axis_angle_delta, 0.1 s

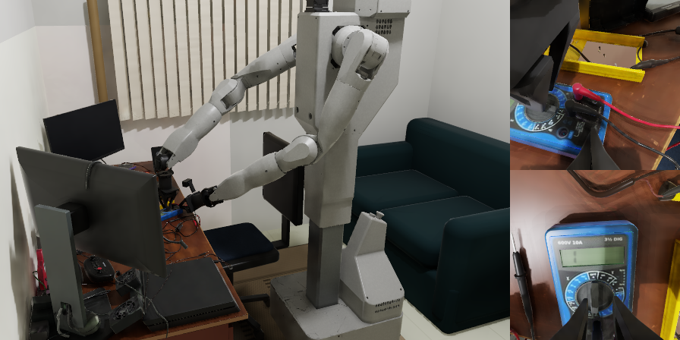R 689 -202 44, 3 0 -100, 41 -91 2, 20. L 623 -200 36, 59 -68 -44, -76 -65 0, 0. Base. Camera 958 1634 876, -33 -88 -34, -94 35 0

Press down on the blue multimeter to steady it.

right position: 0.0 0.2 -0.2; rotation: 0.92 -0.20 -0.34 0.3; gripper: 1.9
left position: 0.1 0.3 -0.4; rotation: 0.53 0.50 0.69 1.0
base: 0.0 0.0 0.0
